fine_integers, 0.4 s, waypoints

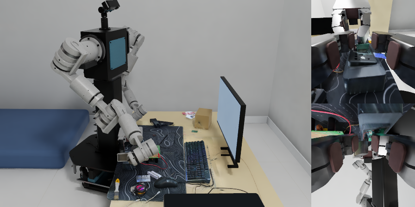R 285 -261 69, -37 80 -46, -91 -40 4, 40. L 247 -249 78, 34 -94 -5, -94 -34 -7, 50. Camera 940 -1678 962, -32 88 -34, 94 34 0
28458,-26090,6915,-19187,12822,11925,4001,24698,-24941,7847,14876,-11135,14763,5030

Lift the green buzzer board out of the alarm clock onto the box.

28438,-26075,6921,-19203,12834,11929,3996,25118,-25715,7814,14817,-11054,14787,5154
